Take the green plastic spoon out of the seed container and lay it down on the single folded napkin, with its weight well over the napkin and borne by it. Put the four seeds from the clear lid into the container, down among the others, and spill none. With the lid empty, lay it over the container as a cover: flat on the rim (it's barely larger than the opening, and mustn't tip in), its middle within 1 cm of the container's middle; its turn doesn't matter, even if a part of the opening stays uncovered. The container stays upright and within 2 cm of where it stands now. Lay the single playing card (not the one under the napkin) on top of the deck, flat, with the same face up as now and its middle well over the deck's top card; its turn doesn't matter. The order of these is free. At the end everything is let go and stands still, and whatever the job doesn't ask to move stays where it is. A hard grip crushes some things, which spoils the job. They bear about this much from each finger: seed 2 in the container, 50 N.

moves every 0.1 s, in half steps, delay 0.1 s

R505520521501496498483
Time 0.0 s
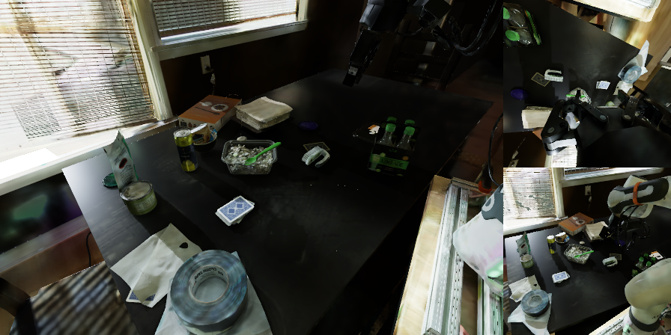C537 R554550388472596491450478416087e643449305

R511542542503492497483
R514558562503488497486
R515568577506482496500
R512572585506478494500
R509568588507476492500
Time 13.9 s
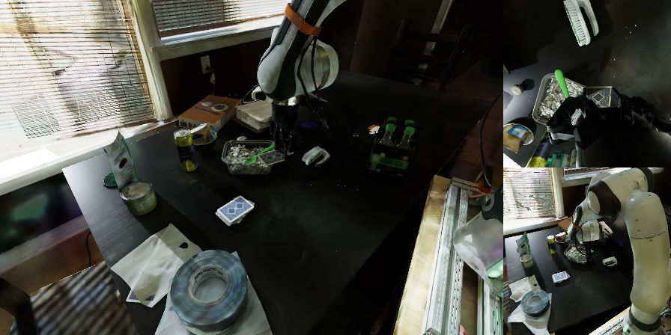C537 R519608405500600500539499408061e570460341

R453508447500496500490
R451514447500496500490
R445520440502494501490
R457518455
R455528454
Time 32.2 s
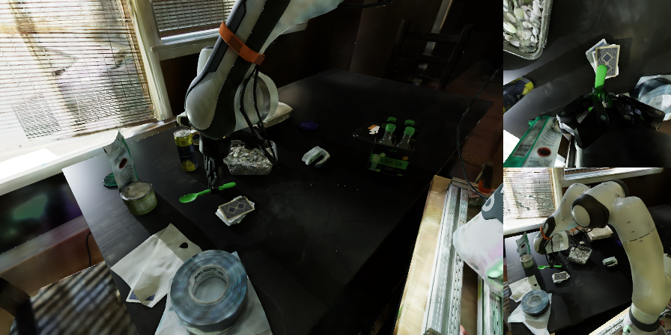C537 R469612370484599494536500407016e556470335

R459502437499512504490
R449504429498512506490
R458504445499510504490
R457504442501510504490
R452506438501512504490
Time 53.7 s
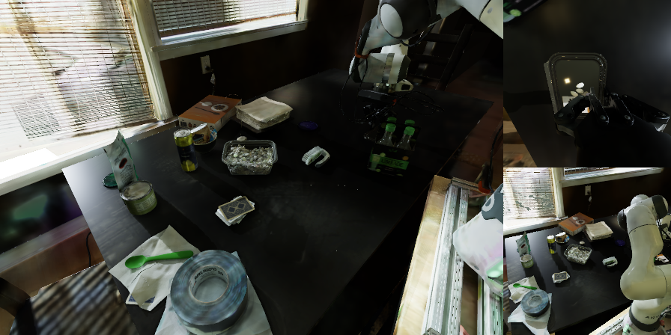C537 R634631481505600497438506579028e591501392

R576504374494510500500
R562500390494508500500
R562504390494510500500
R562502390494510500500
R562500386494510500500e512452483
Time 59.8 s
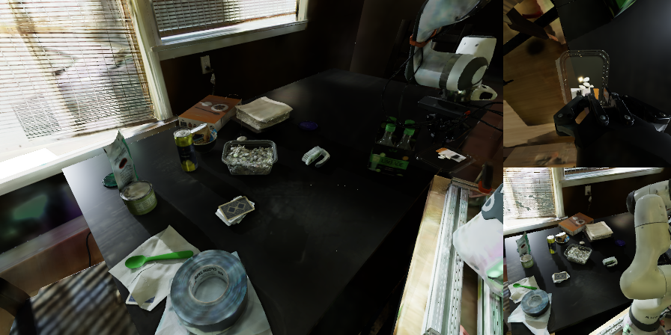C537 R670620435510600501456503590039e601476381

R497422372538496518506
R493436400536496519500
R500446422541494523500
R511452440547494523500
R520462454551492524500
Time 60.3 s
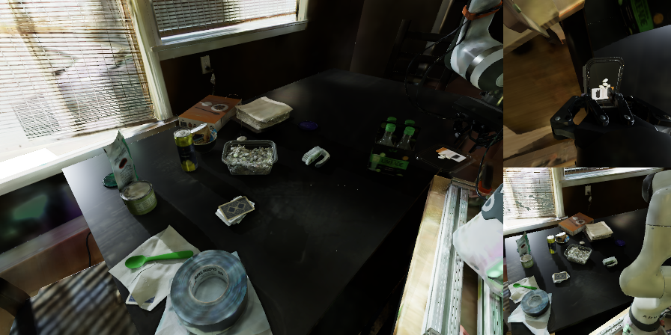C537 R674613416502598522457481588046e615461368

R523470464554492528500
R526478480555490530500
R527484488556490528500
R531490496554490528500
R532498499552492527500
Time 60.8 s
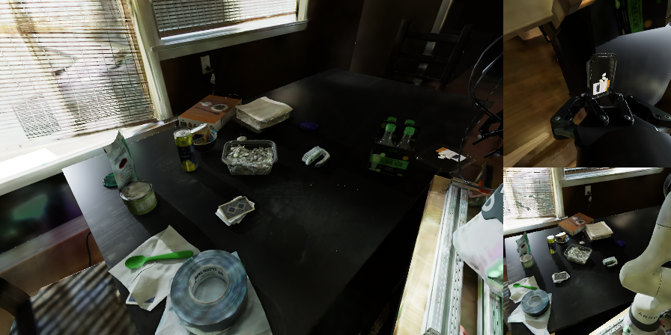C537 R681611411484584551461447575046e631459363

R535510504548492527500
R541520510548492527500
R543528515545492529500
R543536517545490529500
R539542520545488529500
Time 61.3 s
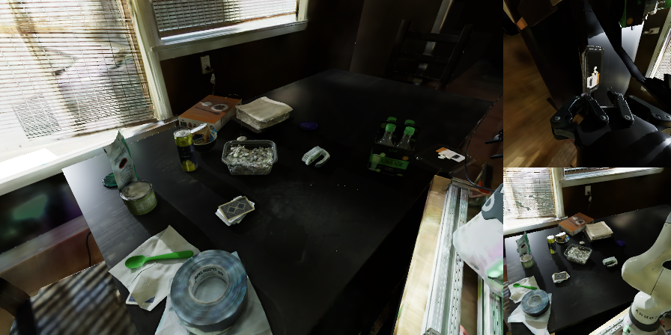C537 R689612412470561573471421554046e648469367

R534544523544488531500
R531548526546488531500
R529546527544488531500
R520536522534488525500
R514532520527488520500
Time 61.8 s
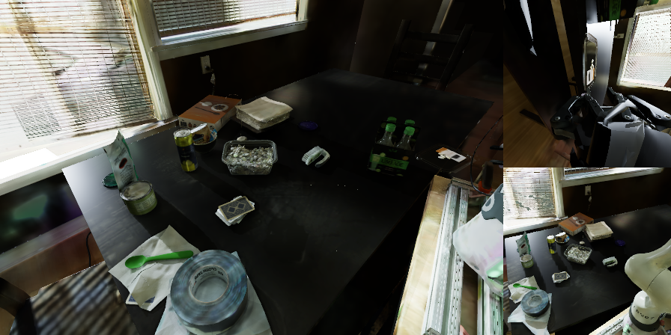C537 R696621415459533585484406529046e667491370

R508522520524490517500
R505514521523490514500
R503510516519492513500
R503506510517492512500
R502502507513494511500
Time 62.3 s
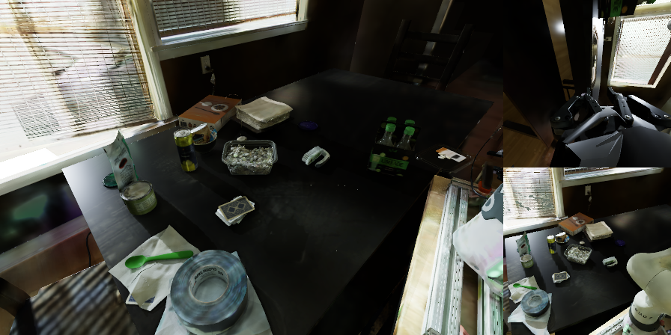C537 R697626418454523586489403520046e674503370

R500502506512494508500
R497502508510496508500
R495500507508496507500
R496494505508496507500
R497488503506498506500
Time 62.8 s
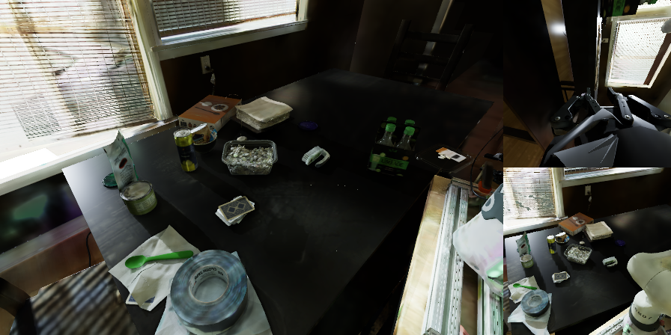C537 R697629420453519586490402517046e676509369

R500484500506498506500
R500482500506498506500
R500482500506498506500
R499486497504498506500
R497492497
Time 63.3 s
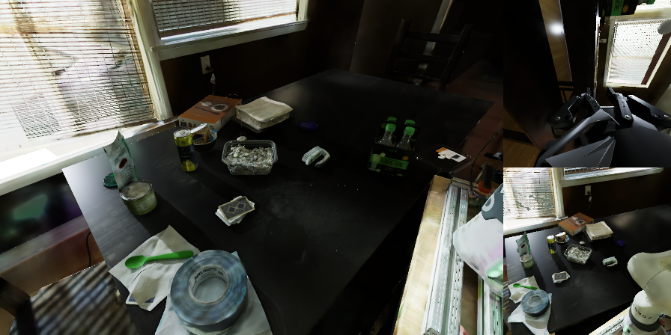C537 R697627420453516587491401514046e677510368

R495496496
R492498497
R494500498
hold
hold
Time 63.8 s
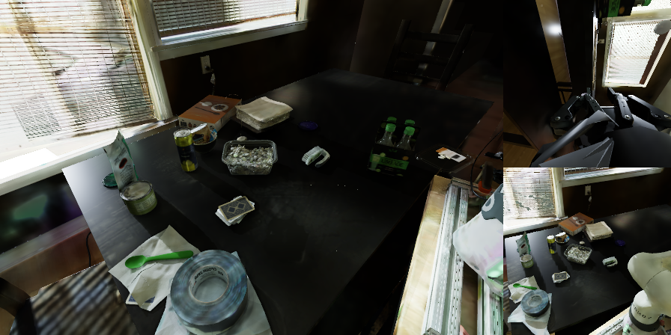C537 R697627420451515586493401514046e677510368

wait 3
R493502514
R485504524
R482506532
R484508534
R487512531
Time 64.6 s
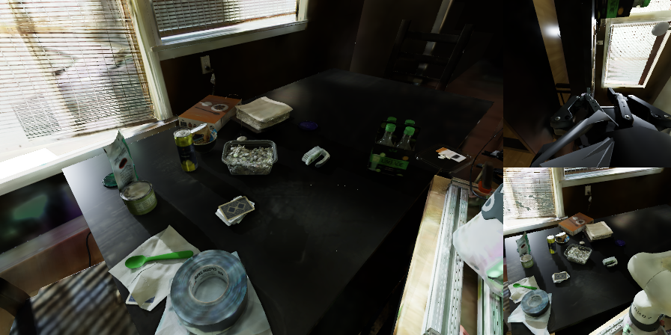C537 R694626423450513586494401512046e677510368

R492514529495504496500
R498514525495506496500
R500514525495506496500
R500514525495506496500
R501514522495506496500
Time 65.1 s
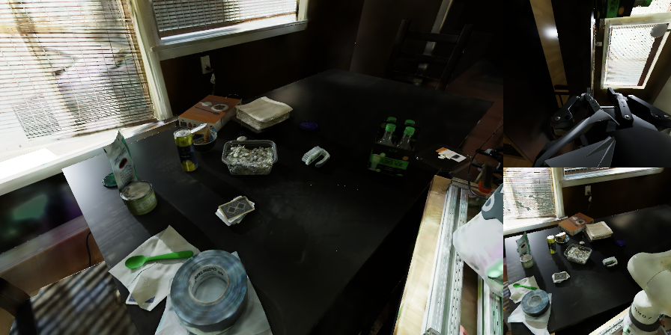C537 R692627425449513585494401511046e676510369

R504514518495506496500
R505512515493506495500
R508512513493506495500
R508510513495506496464
R508506513496506494464
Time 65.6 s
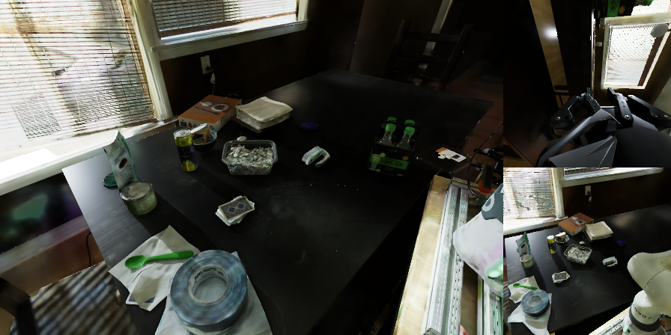C537 R692627426449513585494401512042e676510370

R505502510495506496467
R500500506497504497477
R501498503497502497486
R501496498497502497495
R503496499
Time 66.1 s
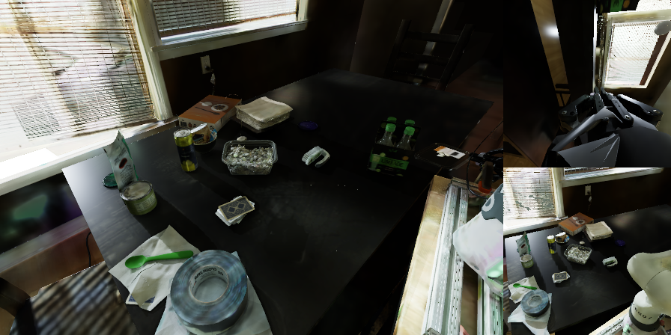C537 R692628428450515586493401513010e675510371

R503494499
R501494498498502499495
R499492497
R499494497498502499495
R499496497
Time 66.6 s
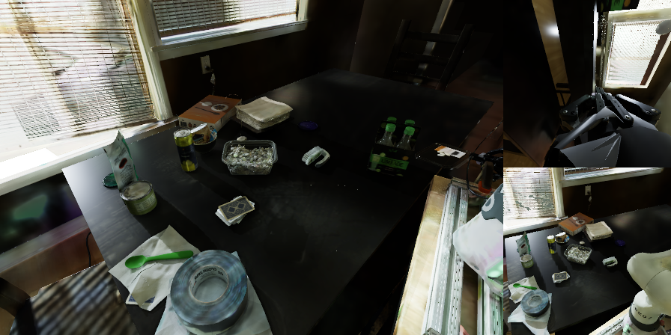C537 R693628428451516586493401514004e675509371

R499496497
hold
R500498500500500500490
hold
hold
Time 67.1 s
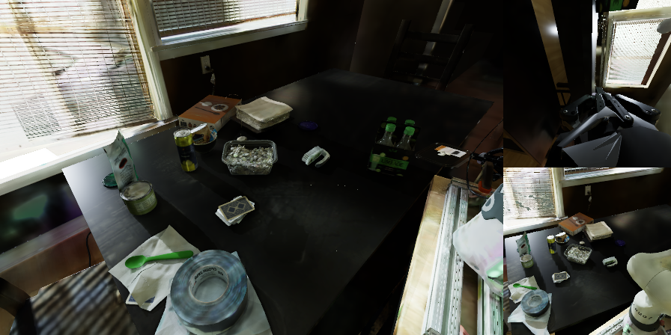C537 R692627428452516586493401515003e674507371

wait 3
R499490502
R501478504
R501460515502496501496
R500446523502492501496
R495436545502484501496
R491434561500476500496
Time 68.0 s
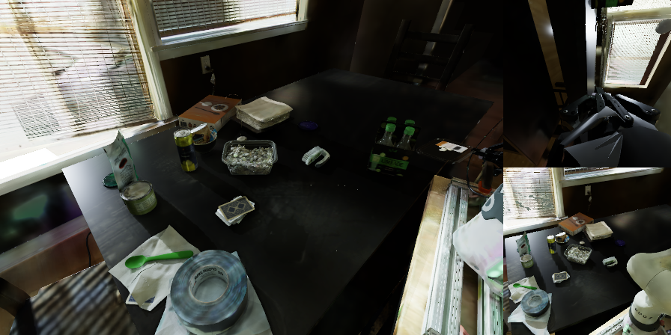C537 R694621431451515586492401513003e673505372

R482444574500470500496
R480456580500466500496
R482472576500468500496
R478484575500468500496
R475494576500468500496
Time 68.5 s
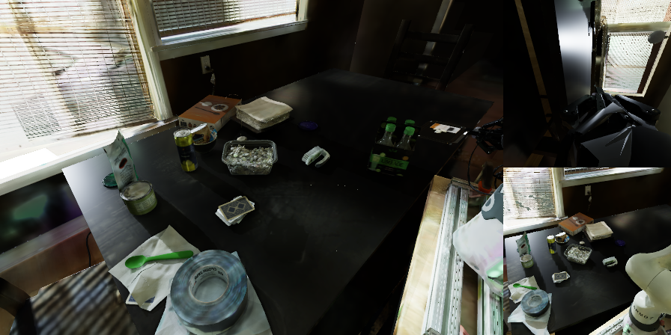C537 R691610447439514578490401510003e668502375

R472500579500466500496
R467510582500466500496
R462516582500466500496
R459518581500466500496
R456522578500468500496
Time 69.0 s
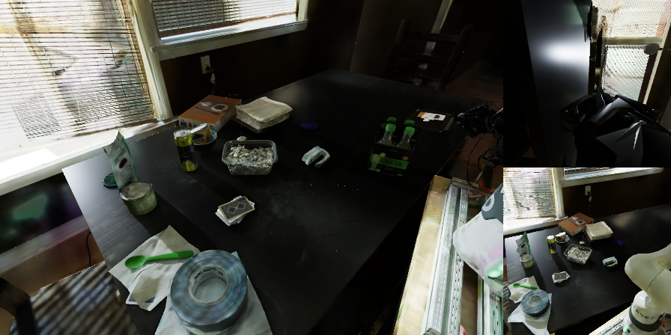C537 R684605464428514568488401507003e665506379

R452522576500468500496
R451522574501470498496
R447522571501470498496
R443524567501470498496
R441524564500472500496
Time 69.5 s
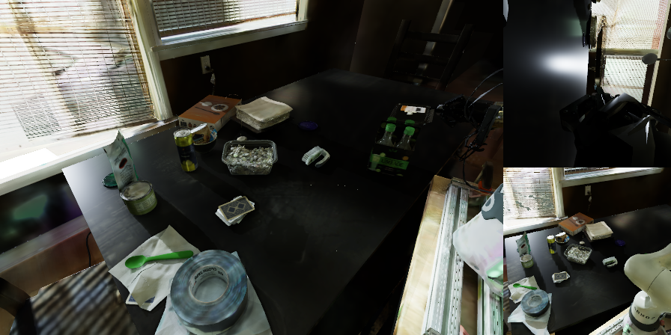C537 R674604479419513557487401504003e662515383

R436524560500472500497
R435524558501474498497
R432524554501474498497
R430524549501476498497
R426522546501476498497
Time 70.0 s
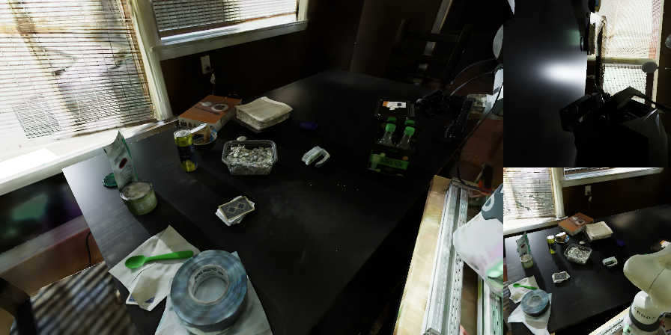C537 R658603493412512545487401502003e658526387

R425522544503476499497
R423522538503478499497
R422522534503478499497
R420522529501480498497
R419520524501480496497e482588491
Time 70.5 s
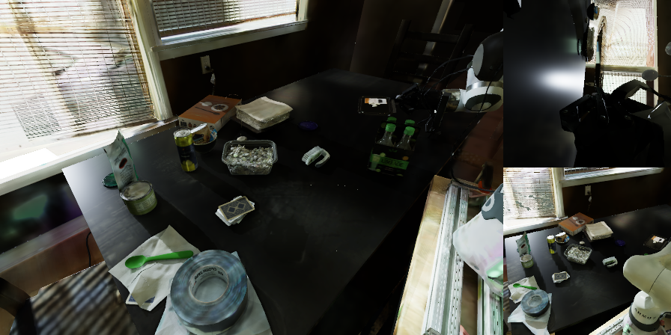C537 R643603502408511537488401500003e653534389

R417518519501482496497
R417516517501482496497
R419514514503482499497e475580491
R418514509503484499497e475576491
R415516506503484499497e474574491
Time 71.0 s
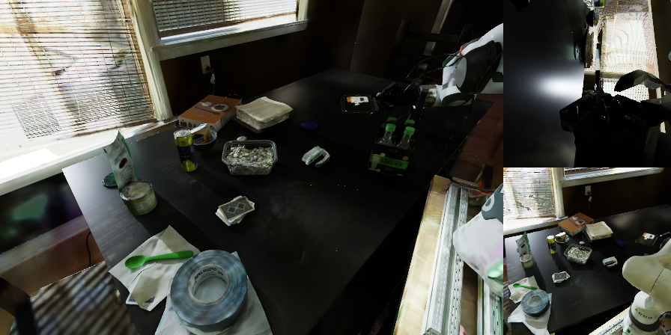C537 R626602508405511529488401498003e647542391

R406514495503482499497
R402508489502480501497
R407506488502482501497e475518504
R413504488502484501497
R416504485502486501497
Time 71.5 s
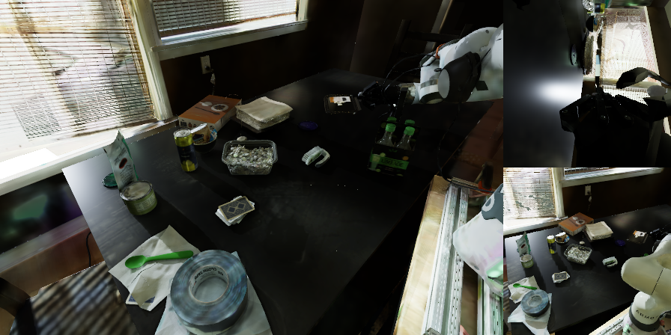C537 R606602510403511520488401496003e639545393

R418504486503486499497
R416504481503486499497e476464515
R415504476503486497497
R414500474503486499497
R418498469503486499497
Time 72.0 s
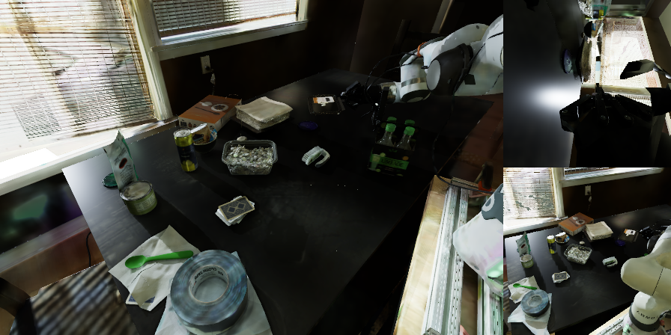C537 R588601509401510513489401495003e632542395

R417500464503486499497
R418502462505486498497
R419502459505486498497
R420502457505486498497
R420502455503486497497
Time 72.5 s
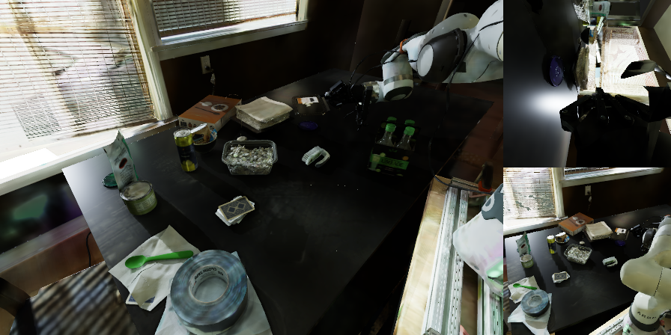C537 R568600504401509504490401494003e624534398

R422502451503486497497
R425502448503486497497
R426502444505486498497
R427502442505486498497
R428502439505486498497
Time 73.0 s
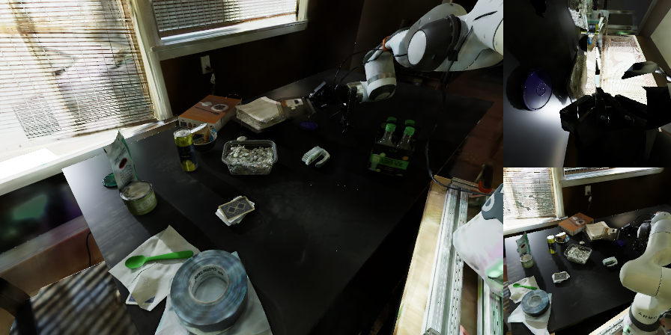C537 R552599498400509497491401493003e617529399

R429504437505486498497
R432504436505486498497
R433506432505486498497
R437506433505486498497
R461506448505490498497
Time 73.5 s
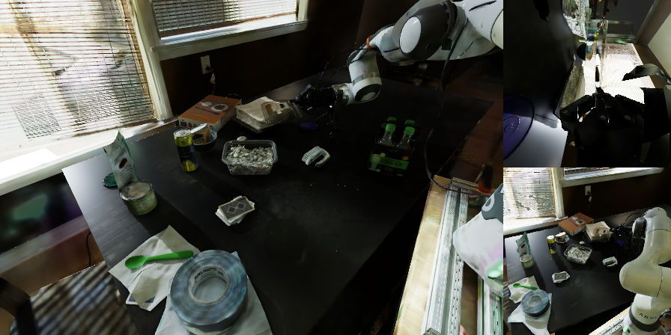C537 R536599489401509490492401491003e610523399

R468508453505490498497
R475508455504492499497
R477508456504492499497
R479510459504492499497
R486508467505494498497
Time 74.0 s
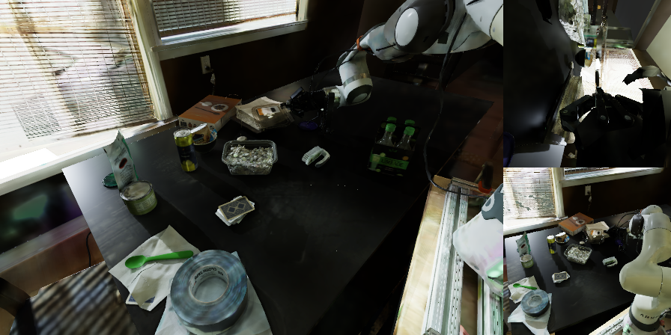C537 R527600482401509486493401491003e606520398

R490508473505494498497
R493508476505496498497e511488500
R495508479505496498497
R497508480504496499497
R500504481506496500497
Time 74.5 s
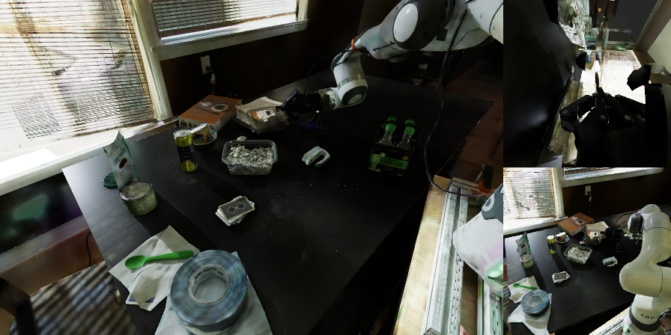C537 R522601480402510485491401491003e605519398

R502506482506496500497
R503506484506496500497
R507504486504496499497
R510504489504496499497
R512504489504496499497
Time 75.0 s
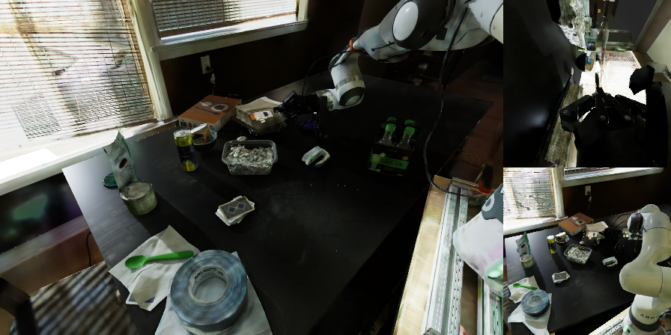C537 R521601478402509484492401491003e604518398

R513504492504496499497
R513504492504496499497
R513500494
R511498498
R507498498
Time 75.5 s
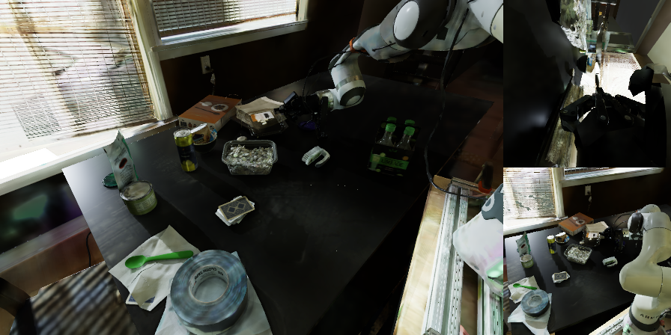C537 R522602477402510483492401489003e605518398

R504498499
hold
hold
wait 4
R493492495516500497497
R486484493532500494497
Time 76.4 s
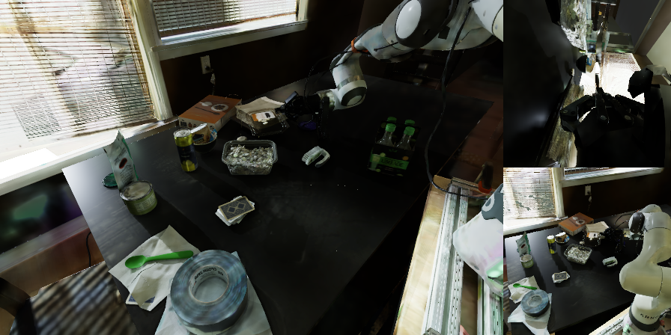C537 R522601477402510483492401487003e606516398

R485472488542500489497
R483462481545500486497
R485460476541502485497
R491464471537502485497
R495468471533502486497
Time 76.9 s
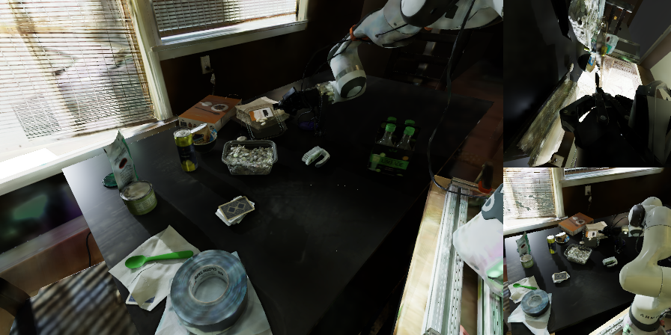C537 R519595474403520486487409460003e604504395

R499472472530504487497
R498472476529504489497
R497472478527504490497
R496474482526506492497
R493474485524506493497
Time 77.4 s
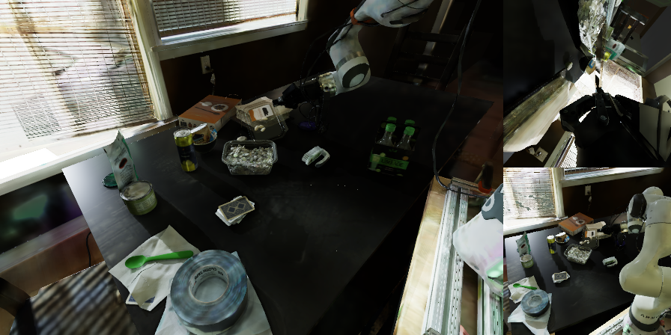C537 R519590469405528489483419445003e602491391

R494482494516506497497
R495488502509508499497
R497494509504508499497
R497498516502508501497
R494498517502508501497
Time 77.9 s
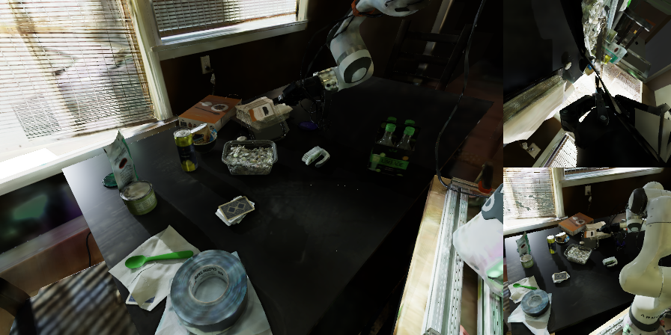C537 R519588466405530490482421441003e602486388

R493498519502508501497
R495498515502506501497
R497500509
R498500506
R501500504
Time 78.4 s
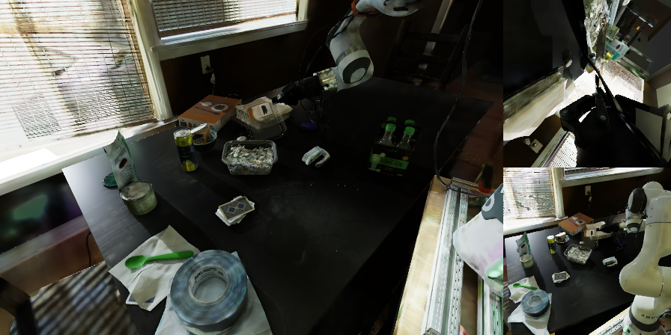C537 R518588468405529493480422441003e601486388

hold
hold
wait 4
R489496490489492500497
R479490480480486502497
R467490467468476501497
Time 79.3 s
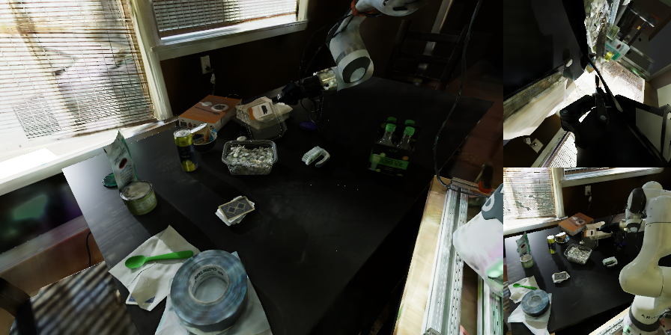C537 R518587468405529492481420443003e600487388

R460496458460468501497
R457510455455464501497
R458524456453462502497
R460532456451462502497
R462536459451462502497
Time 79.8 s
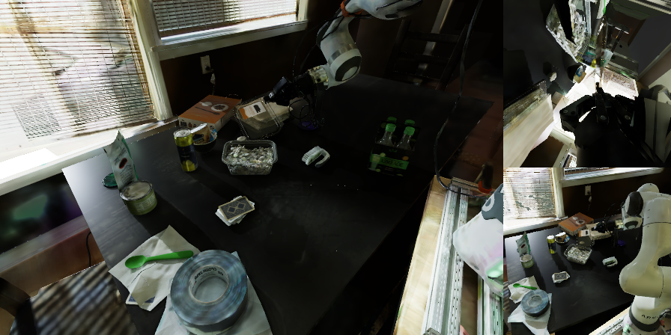C537 R508585458408521466492407464003e597495391

R456542457460468501497
R451546453468474501497
R456560457478482501497
R466564465487486500497
R483556477492490499497
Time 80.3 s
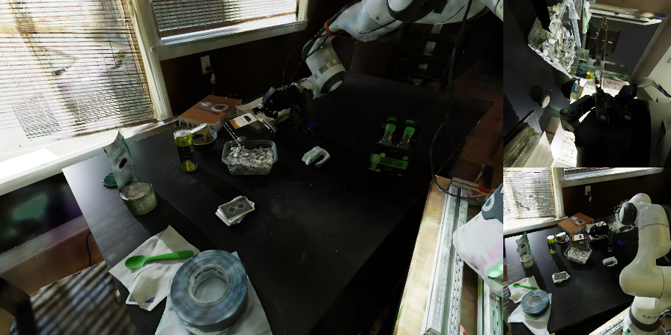C537 R499593449412516454495403477003e593507394

R494552487494492500497
R501546496496494501497
R504540499496496501497
R504538499496496501497
R504534499
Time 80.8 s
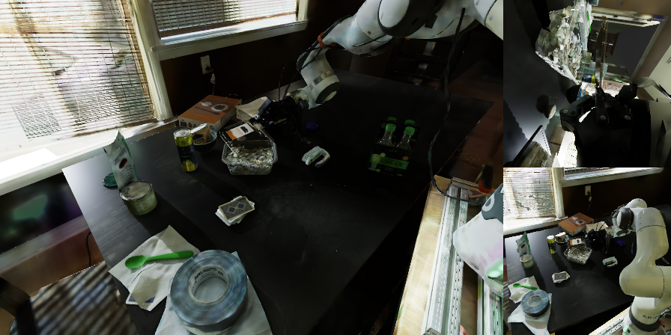C537 R498600448413515453495403478003e591512395

R504532501
R504526501
R504526501
R504526501
R504524499
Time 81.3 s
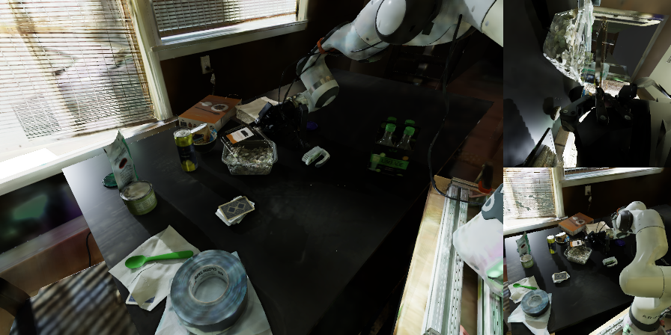C537 R497603448413515454495402479003e591515395

R504522499
R504520499
R504518499
R504514499
R505512498
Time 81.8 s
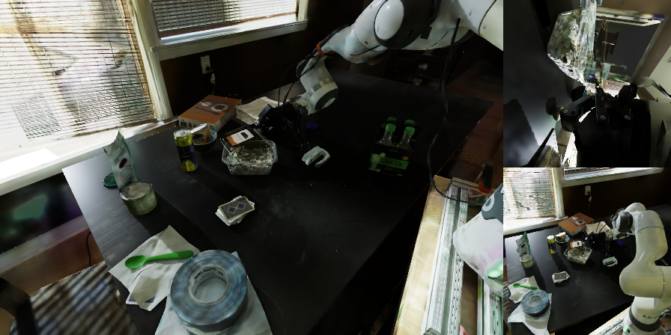C537 R497605448413515454495402479003e591517395

R505512498
R505512498
R504508499
R506504502
R508500503
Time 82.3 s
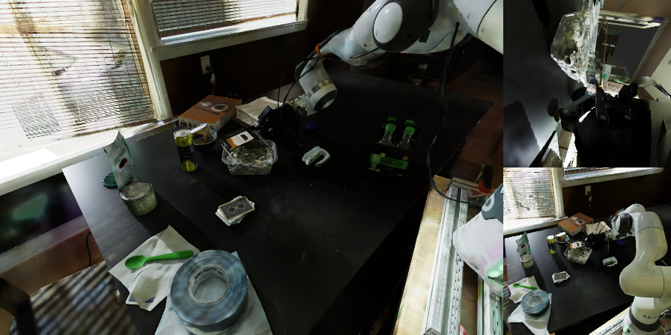C537 R497606448414515452495402478003e591519395

R508498503
R506496500
R503496499
R499496496
R498496495
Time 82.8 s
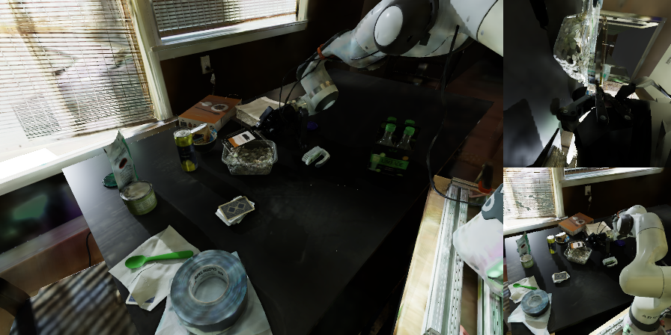C537 R498606448414514452496402479003e592521396

R497496497
R499498497
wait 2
R500500494
R499500491
R499500491
R499500491
R499500491500500500521
R499502491500500500521
R502502494503500499519
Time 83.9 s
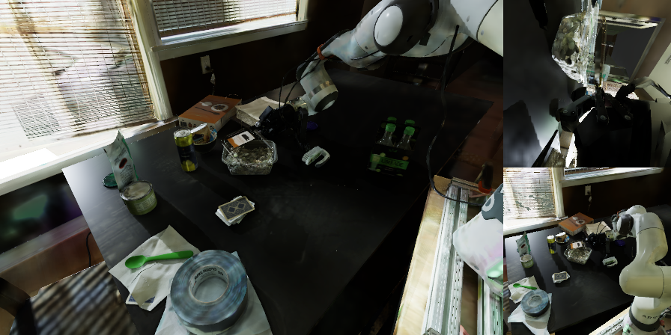C537 R498606448414514451496402480013e592521396

R505502498503500499510
R506500500503500499534
R508500503503500499532
R508502503503500499529
R508502501503500499520
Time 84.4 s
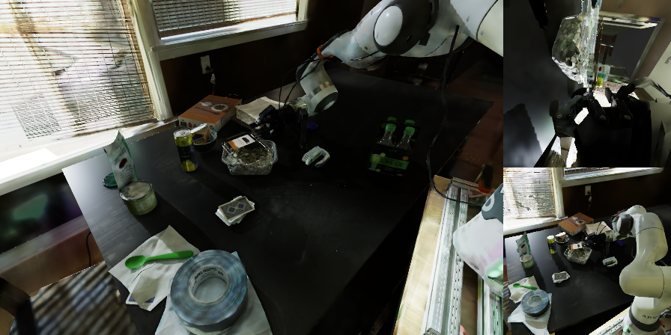C537 R498607448414513451496402480044e592521396

R508510503503500499511
R508516503
R508520503
R508526503
R508526503
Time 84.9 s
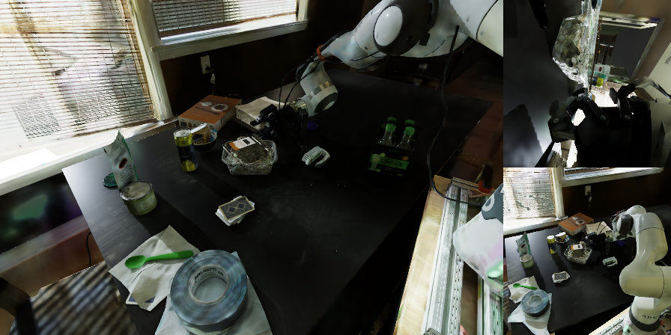C537 R498607447414514451496402480055e592521396

R507524505
R513520511
R519516517
R533514527
R543512534
